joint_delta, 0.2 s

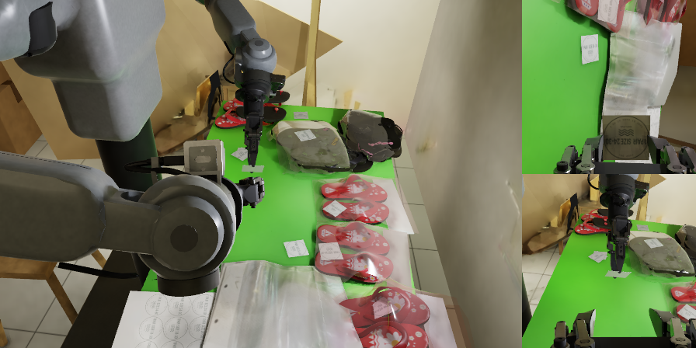R joints 14 -7 -63 106 51 15 -74, 303 -240 301, -4 83 -56, 99 11 10, 58. L joints 35 -29 35 -116 -134 27 -18, 293 -9 159, 11 -83 -55, 17 -53 83, 48. Camera 417 -737 748, -11 76 -64, 99 14 0

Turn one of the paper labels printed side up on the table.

R499500499500500500499501 L455453512479445439314495
